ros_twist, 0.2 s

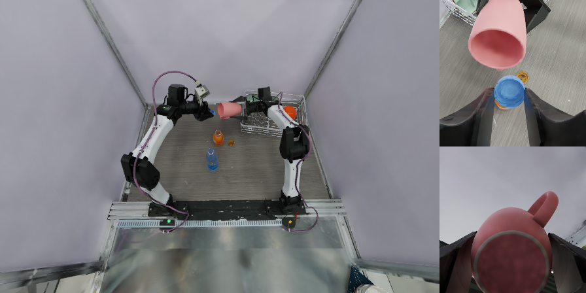R 466 -41 255, 13 95 -29, -78 -8 -62, 72. L 398 70 317, 39 -84 -37, -90 -43 3, 31. Camera -169 17 958, 50 1 -87, -1 -100 -2

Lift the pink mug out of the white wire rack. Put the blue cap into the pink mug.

right_twist: {linear: {x: 0.000, y: 0.003, z: -0.001}, angular: {x: 0.02, y: 0.00, z: 0.00}}
right_gripper: {position: 0.031}
left_twist: {linear: {x: -0.003, y: 0.001, z: 0.002}, angular: {x: 0.02, y: -0.01, z: 0.02}}
left_gripper: {position: 0.000}
